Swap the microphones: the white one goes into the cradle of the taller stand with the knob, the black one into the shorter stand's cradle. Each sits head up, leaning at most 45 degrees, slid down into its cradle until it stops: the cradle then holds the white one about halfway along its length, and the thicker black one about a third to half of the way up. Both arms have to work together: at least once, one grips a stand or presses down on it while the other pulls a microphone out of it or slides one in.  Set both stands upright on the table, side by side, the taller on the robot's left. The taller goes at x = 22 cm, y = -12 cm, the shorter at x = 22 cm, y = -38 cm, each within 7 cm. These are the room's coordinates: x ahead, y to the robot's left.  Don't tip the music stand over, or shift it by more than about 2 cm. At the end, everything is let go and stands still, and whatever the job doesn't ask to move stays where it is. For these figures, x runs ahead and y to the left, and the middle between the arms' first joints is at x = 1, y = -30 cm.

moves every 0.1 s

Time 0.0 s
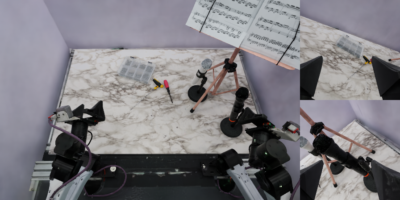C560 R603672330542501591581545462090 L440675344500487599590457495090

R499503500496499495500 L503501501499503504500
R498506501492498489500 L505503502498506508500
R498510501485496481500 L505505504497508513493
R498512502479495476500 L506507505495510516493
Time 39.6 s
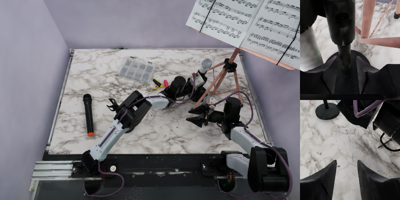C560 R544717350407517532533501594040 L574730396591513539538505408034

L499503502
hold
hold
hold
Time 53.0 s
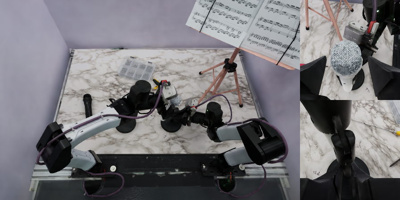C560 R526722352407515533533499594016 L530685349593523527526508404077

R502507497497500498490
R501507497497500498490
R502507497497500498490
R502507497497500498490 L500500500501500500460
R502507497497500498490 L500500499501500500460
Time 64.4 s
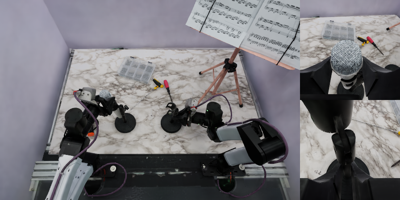C560 R526722351406515531532499595016 L456682357535503594592481466050

R502506500498501498490 L501503499
R502506500498501498490 L501503499
R502506500498501498490 L501496499501501500490
R502506500498501498490 L501490500504501499490
R502506500498501498490 L501480500508501499531
R502506500498501498490 L500470500511501498531
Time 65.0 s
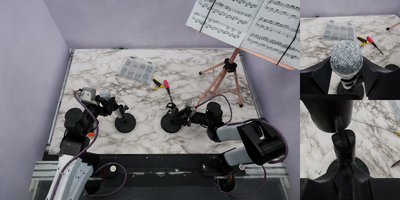C560 R526722351406515531532499595016 L456682357535503594592481466051

R502506500498501498490 L500466499513501498529
R502506500498501498490 L498456500517499497500
R502506500498501498490 L497456498516499497500
R502506500498501498490 L496458496514500498500
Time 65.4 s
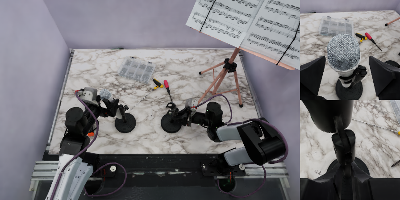C560 R526722351406515531532499595016 L457685356538507592591480464080

R502506500498501498490 L489452492511498498500
R502506500498501498490 L483444488509496497500
R502506500498501498490 L473422487509490495500
R502506500498501498490 L466411486507485494500
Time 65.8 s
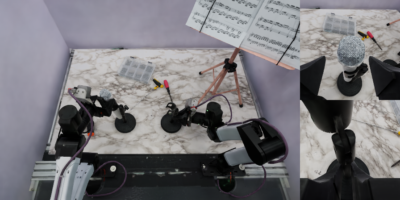C560 R526722351406515531532499595016 L452681354535511593592477469080

R502506500498501498490 L458415495501479494496
R502506500498501498490 L453427504494476495500
R502506500498501498490 L451461517484476497494
R502506500498501498490 L450487524477477500500
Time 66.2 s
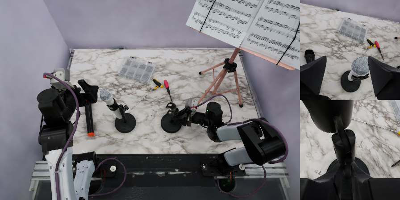C560 R526722351406515531532499595016 L438663356513525596595468496075

R502506500498501498490 L452520525470480503500
R502506500498501498490 L453539523466483506500
R502506500498501498490 L457552516463488508500
R502506500498501498490 L459556511462493510500
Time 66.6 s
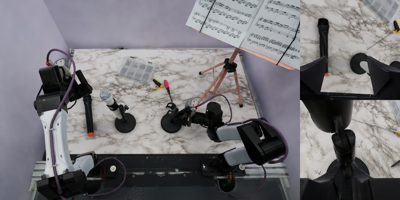C560 R526722351406515531532499595016 L427684362503570571593471525074

R502506500498501498490 L464556508462499511495
R502506500498501498490 L467553507463503511495
R502506500498501498490 L472552511465507510494
R502506500498501498490 L474553517466510509500
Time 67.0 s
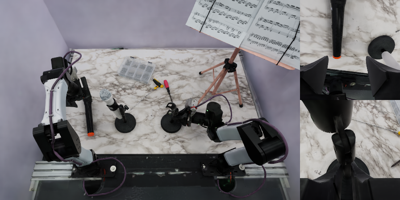C560 R526722351406515531532499595016 L421709361505597525593487533068

R502506500498501498490 L479550523472512507500
R502506500498501498490 L482546529478512506500
R502506500498501498490 L486531530489511506500
R502506500498501498490 L487519531496509506500
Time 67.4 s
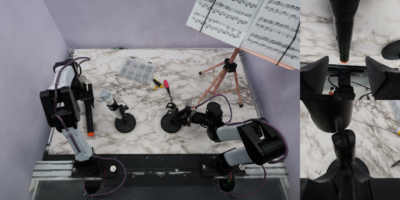C560 R526722351406515531532499595016 L419728364508599489596495528068

R502506500498501498490 L488503526504507507500
R502506500498501498490 L488493524508505507500
R502506500498501498490 L489489520510504507500
R502506500498501498490 L490488520511504507500
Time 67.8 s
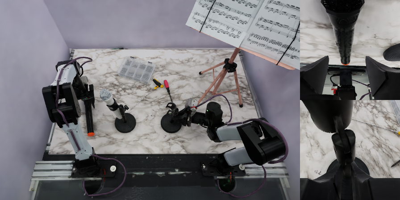C560 R526722351406515531532499595016 L418730365508599485596496526068

R502506500498501498490 L490489521511504507500
R502506500498501498490 L490489521511504506500
R502506500498501498490 L491489521511503506500
R502506500498501498490 L493491517509502504500
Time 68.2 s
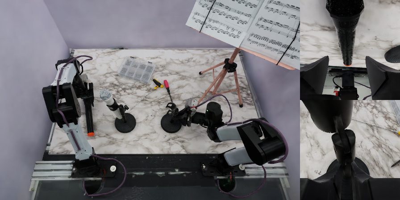C560 R526722351406515531532499595016 L417729368504599489597498523068

R502506500498501498490 L495493511507501503500
R502506500498501498490 L498494506505500502500
R502506500498501498490 L499496503503500501500
R502506500498501498490
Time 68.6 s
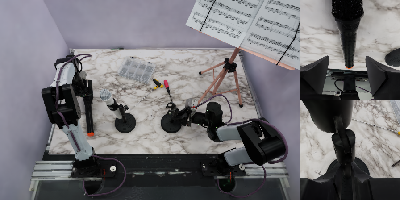C560 R526722351406515531532499595016 L416727370501600495597500522068

R502506500498501498490
R502506500498501498490 L501503499
R502506500498501498490 L501503499
R502506500498501498490 L501503499
R502506500498501498490 L501502499
R502506500498501498490 L501502499
R502506500498501498490 L501502499
R502506500498501498490 L501502499
R502506500498501498490 L500502499
R502506500498501498490 L500502499
R502506500498501498490 L500502499
R502506500498501498490 L500502499
R502506500498501498490 L500502499
R502506500498501498490 L499506502501500500500
R502506500498501498490 L499509506502500500500
R502506500498501498490 L499517507503500500500
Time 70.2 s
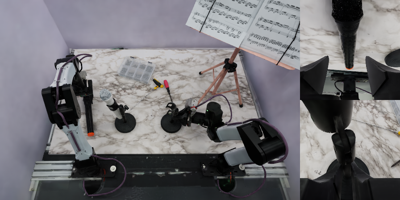C560 R526722351406515531531499595016 L415728371501600496598500522068

R502506500498501498490 L499524507503500500500
R502506500498501498490 L500532502
R502506500498501498490 L501536498
R502506500498501498490 L501534496500500500500
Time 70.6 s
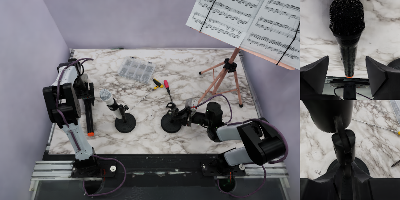C560 R526722351406515531531499595016 L415736371501600496598500522068

R502506500498501498490 L502530496499500499500
R502506500498501498490 L501522497
R502506500498501498490 L502517496499500499500
R502506500498501498490 L502511496
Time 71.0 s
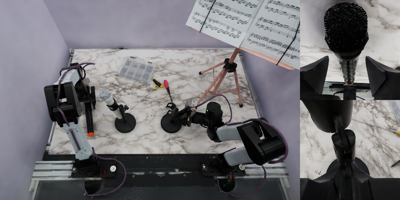C560 R526722351406515531531499595016 L416741370501600495598500522068

R502506500498501498490 L501507497
R502506500498501498490 L501506497
R502506500498501498490 L502506496
R502506500498501498490 L502505496
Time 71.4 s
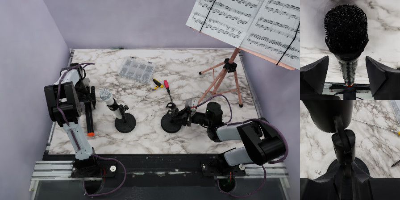C560 R526722351406515531531499595016 L416742370501600495598500522068

R502506500498501498490 L502506496
R502506500498501498490 L501504496
R502506500498501498490 L501503498
R502506500498501498490
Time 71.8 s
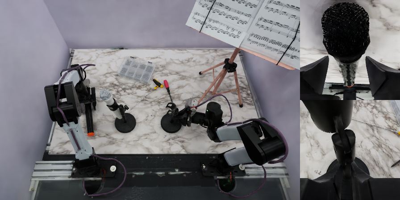C560 R526722351406515531531499595016 L416743369502600494598500522068

R502506500498501498490
R502506500498501498490
R502506500498501498490
R502506500498501498490
R502506500498501498490 L500500499500500500460
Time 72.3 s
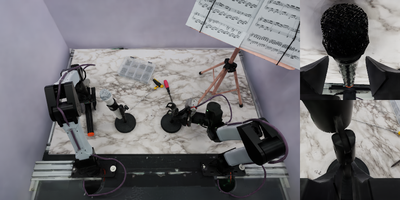C560 R526722351406515531531499595016 L416743369502600495598499522061

R502506500498501498490 L500500499500500500460
R502506500498501498490 L500500500500500500460
R502506500498501498490 L500499500500500500465
R502506500498501498490 L500499500500500500465
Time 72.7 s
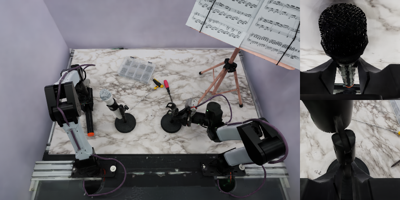C560 R526722351406515531531499595016 L416743369502600494598499522036

R502506500498501498490 L500499500500500500465
R502506500498501498490
R502506500498501498490 L500499499
R502506500498501498490 L500495496498500500490
R502506500498501498490 L501492492496500500490
R502506500498501498490 L502482493497502499490
R502506500498501498490 L503472495497503499490
R502506500498501498490 L510459506503510499490
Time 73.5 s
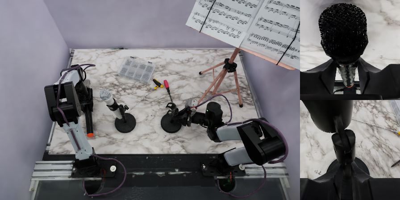C560 R526722351406515531531499595016 L416742368503600492598499522036

R502506500498501498490 L516450520510515499490
R502506500498501498490 L531444532519524498490
R502506500498501498490 L542439539525531498490
R502506500498501498490 L551434542529534497490
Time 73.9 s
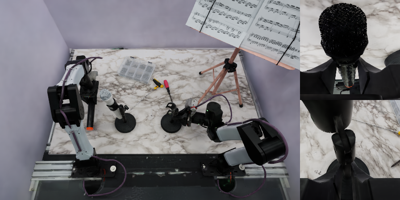C560 R526722351406515531531499595016 L426730376504600504600496498036

R502506500498501498490 L557432544532536497490
R502506500498501498490 L559428541534534496490
R502506500498501498490 L561425540536533495490
R502506500498501498490 L562417537538529493490
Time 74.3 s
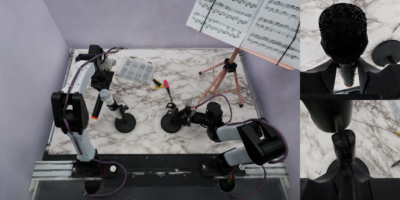C560 R526722351406515531531499595016 L444715385513596526593497463036

R502506500498501498490 L563410536539527491490
R502506500498501498490 L563404529540524489490
R502506500498501498490 L563400524539523487490
R502506500498501498490 L563397515538521485490
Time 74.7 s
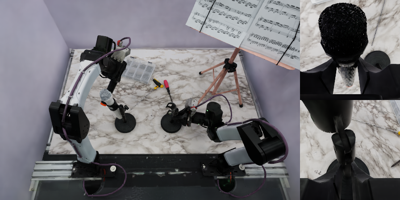C560 R526722351406515531531499595016 L460698390528585545583503444036

R502506500498501498490 L563394509537519483490
R502506500498501498490 L565393500535518481490
R502506500498501498490 L566392493533518479490
R502506500498501498490 L568394484529518476490
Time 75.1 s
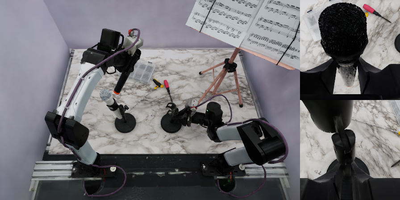C560 R526722351406515531531499595016 L481673390550565557570509429036

R502506500498501498490 L569396476526518473490
R502506500498501498490 L571404466520519472490
R502506500498501498490 L573410459516520471490
R502506500498501498490 L575420452509521471490
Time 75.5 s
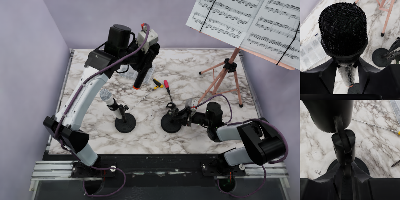C560 R526722351406515531531499595016 L503656380572547551556504417036

R502506500498501498490 L575430447504521472490
R502506500498501498490 L572444445499521476490
R502506500498501498490 L570458446495521479490
R502506500498501498490 L560475457493517485490
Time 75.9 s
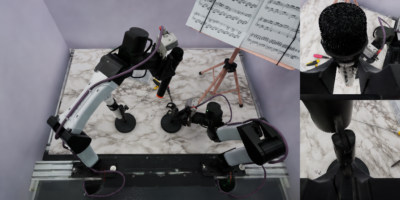C560 R526722351406515531531499595016 L525648362588537531536491407036

R502506500498501498490 L551487467493514490490
R502506500498501498490 L535490482496509493490
R502506500498501498490 L523487491500506494490
R502506500498501498490 L513481497502503494490
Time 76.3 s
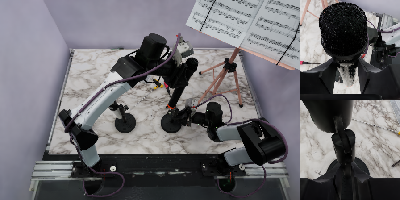C560 R526722351406515531531499595016 L535654356590540518528482406036

R502506500498501498490 L508477499504502493490
R502506500498501498490 L506475498504501493490
R502506500498501498490 L505476497504501493490
R502506500498501498490 L505476497504501493490
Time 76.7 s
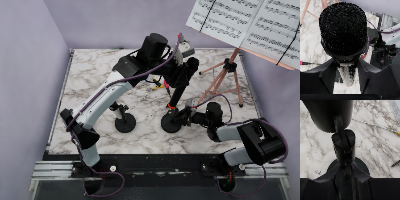C560 R526722351406515531531499595016 L536654356590540518527482406036

R502506500498501498490 L504476498504501493490
R502506500498501498490 L504476498504501493490
R502506500498501498490 L504476498504501493490
R502506500498501498490 L504478498504501493490
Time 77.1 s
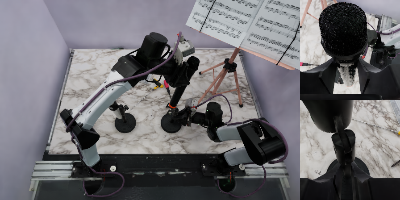C560 R526722351406515531531499595016 L536652356590539518527482405036

R502506500498501498490 L504482499504501494490
R502506500498501498490 L503487500503501496490
R502506500498501498490 L501490500502500497490
R502506500498501498490 L500493500
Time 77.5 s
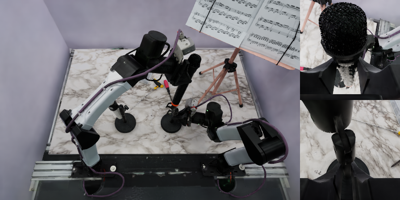C560 R526722351406515531531499595016 L537648356592535519526483405036

R502506500498501498490 L500498500
R502506500498501498490
R502506500498501498490 L499501499
R502506500498501498490 L498501499
R502506500498501498490 L498501499
R502506500498501498490 L498502500
R502506500498501498490 L498502500
R502506500498501498490 L498502500
R502506500498501498490 L498502500
R502506500498501498490 L498502500
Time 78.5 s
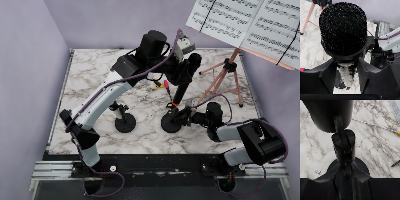C560 R526722351406515531531499595016 L538648356592534519525483405036

R502506500498501498490 L499501500
R502506500498501498490
R502506500498501498490
R502506500498501498490
R502506500498501498490 L499502500
R502506500498501498490 L499506500500500501490
R502506500498501498490 L499513501500501502490
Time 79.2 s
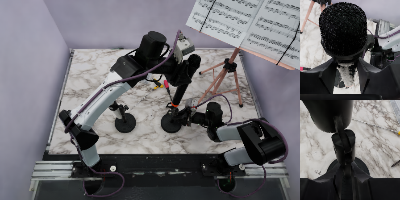C560 R526722351406515531531499595016 L537649356592535518526483405036

R502506500498501498490 L500517502500501503490
R502506500498501498490 L500519503
R502506500498501498490 L501518502502501502490
R502506500498501498490 L499514502503501501490
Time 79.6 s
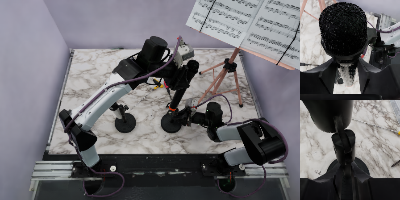C560 R526722351406515531531499595016 L536657355590540517526481405036

R502506500498501498490 L499509502504501499490
R502506500498501498490 L499506505504501498490
R502506500498501498490 L499505506504501498490
R502506500498501498490 L500504508504501498490
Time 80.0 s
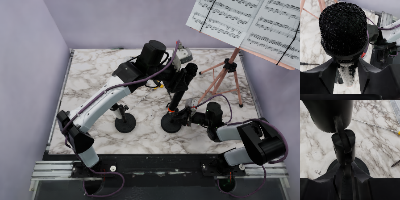C560 R526722351406515531531499595016 L536659355590539517526482405036

R502506500498501498490 L500506510503501499490
R502506500498501498490 L499508512
R502506500498501498490 L498509512
R502506500498501498490 L499510508503501501490
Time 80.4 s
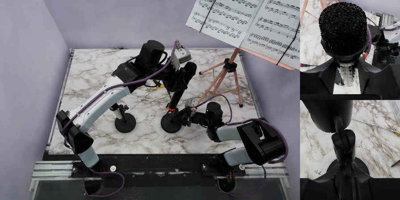C560 R526722351406515531531499595016 L535659356591537518525483405036

R502506500498501498490 L500511504505501501490
R502506500498501498490 L500512496508501502490
R502506500498501498490 L500512490511501502490
R502506500498501498490 L500509488514499502490
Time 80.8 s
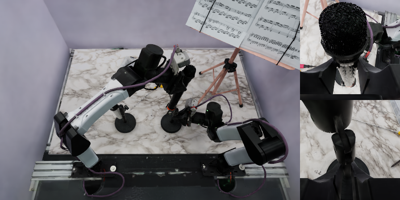C560 R526722351406515531531499595016 L535661355592535519524490404036

R502506500498501498490 L500509486516499503490
R502506500498501498490 L501510487515498504490
R502506500498501498490 L501511488513498504490
R502506500498502498490 L501510492510498503490
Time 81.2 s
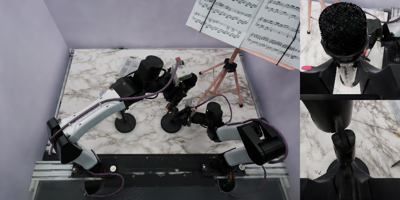C560 R526722351406515531531499595016 L535662350591534523524503403036

R502506500498502498490 L501509495508498503490
R502506500497502498490 L501508499504498502490
R502506500497502498490 L501507501502498502490
R502506500497502498490 L501507502
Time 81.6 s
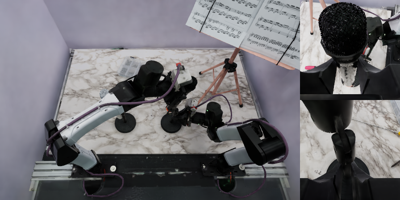C560 R526722351406515531531499595016 L535663348591533526524509403036

R502506500498502498490 L501506502
R502506500497502498490 L502504502
R502506500497502498490 L502504502
R502506500498502498490 L502503502
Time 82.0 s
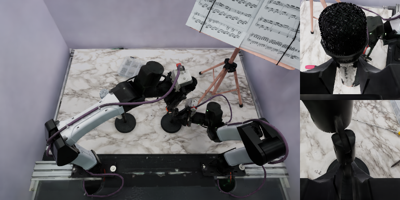C560 R526722351406515531531499595016 L535664348590533527525510404036

R502506500498501498490 L501503502
R502506500498502498490 L501503502
R502506500498501498490 L501503502
R502506500498501498490 L501503501
R502506500498501498490 L501503501
R502506500498501499490 L501503501
R502506500498501499490 L501502501
R502506500498501498490 L501502501
R502506500498501498490 L501502501
R502506500498501499490 L501502501
R502506500498501499490 L501501501
R502506500498501498490 L501501501
R502506500498501498490
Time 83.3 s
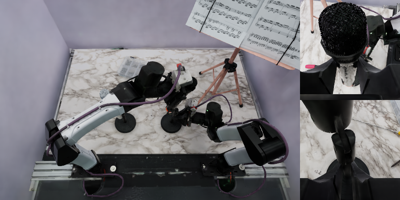C560 R526722351406515531531499595016 L535665348590534527525510404036

R502506500498501498490
R502506500498501499490
R502506500498501499490
R502506500498501498490
R502506500498501498490 L500501499
R502506500498501499490 L499503499
R502506500498501499490 L497511499501501500490
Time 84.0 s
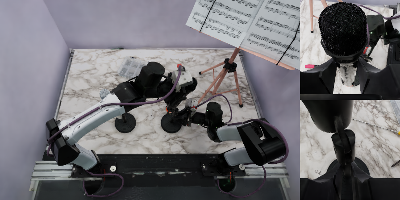C560 R526722351406515531531499595016 L535666348590534527525510404036

R502506500498501499490 L495517498
R502506500498501498490 L492523499
R502506500 L490522498502501498490
R502506500 L488523497501501497490
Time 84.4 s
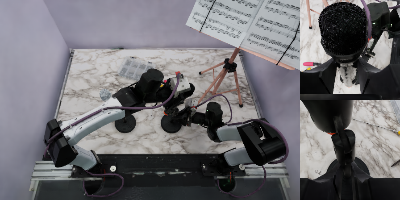C560 R526722351406515531532500595016 L533675348589535528525512404036

R502506500 L488528498
R502506500 L488531498
R502506500 L489530498
R502506500 L490525497
